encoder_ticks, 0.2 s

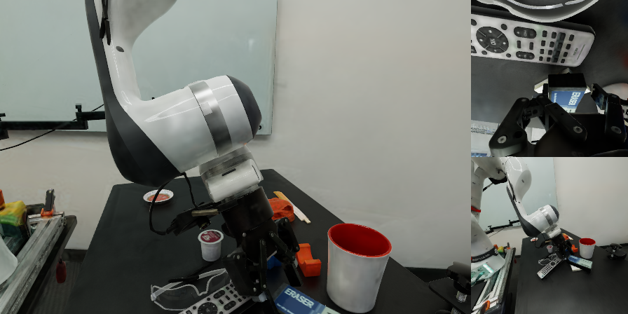R joints 20 31 -45 -133 -98 178 142, 492 -212 35, 27 -46 -85, 87 50 0, 68. Camera 322 -488 346, 31 91 -28, 95 -32 0
2280,2396,1541,540,935,4073,3664,68

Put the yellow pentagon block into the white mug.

2306,2277,1533,453,1136,4018,3405,69
